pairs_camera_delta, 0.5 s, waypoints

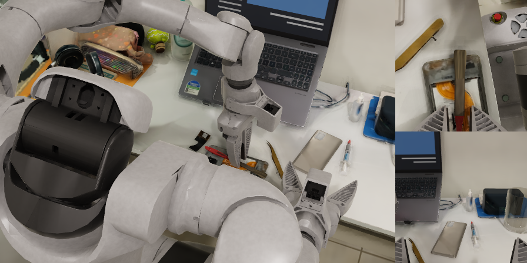R 244 89 1065, 34 -38 86, 93 27 -25, 119. L 101 65 1306, 4 72 69, -55 60 -58, 24. Camera 1009, 0 -70 -72

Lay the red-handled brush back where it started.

L: position x=+0 y=+4 z=+4 grip=+1
